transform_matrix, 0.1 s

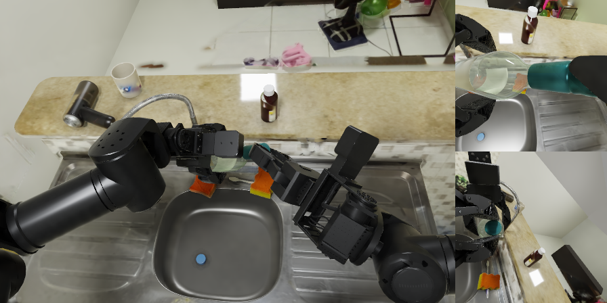R 513 44 512, 80 50 -35, 17 -74 -66, 30. L 577 138 397, 45 -33 -83, -87 3 -49, 77. Camera 97 10 1067, 59 15 -80, 10 -99 -11
right matrix: 0.581 0.170 0.796 0.513 -0.462 -0.736 0.495 0.044 0.670 -0.655 -0.349 0.512; gripper: 0.030
left matrix: -0.186 -0.872 0.453 0.577 -0.944 0.031 -0.329 0.138 0.273 -0.489 -0.829 0.397; gripper: 0.077

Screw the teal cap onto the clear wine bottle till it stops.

right matrix: 0.602 0.025 0.798 0.510 -0.559 -0.700 0.444 0.047 0.570 -0.713 -0.407 0.510; gripper: 0.000
left matrix: -0.184 -0.870 0.457 0.578 -0.945 0.028 -0.327 0.140 0.272 -0.492 -0.827 0.397; gripper: 0.035
